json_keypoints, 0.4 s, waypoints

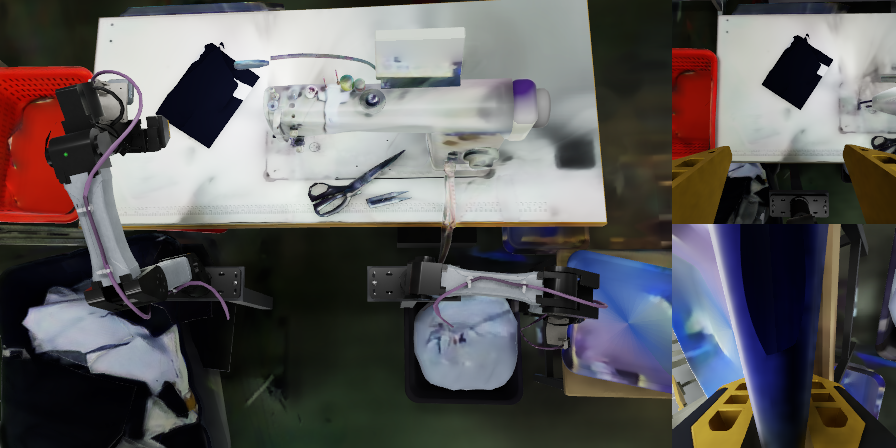R -56 -681 40, -14 -62 -77, 10 77 -64, 19. L 274 294 624, 48 1 -88, 2 -100 -1, 93. Camera -122 -200 1679, 19 9 -98, 1 -100 -9
{"right": {"points": [-39.3, -606.2, 132.4, -57.6, -696.0, 52.3, -53.6, -665.8, 27.3]}, "left": {"points": [215.9, 292.6, 729.6, 274.7, 237.8, 624.1, 272.9, 350.8, 624.9]}}

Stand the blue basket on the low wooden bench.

{"right": {"points": [-41.2, -625.0, 131.0, -58.9, -709.5, 46.5, -56.0, -688.3, 29.1]}, "left": {"points": [215.8, 292.6, 729.7, 274.7, 237.8, 624.3, 272.9, 350.8, 625.1]}}
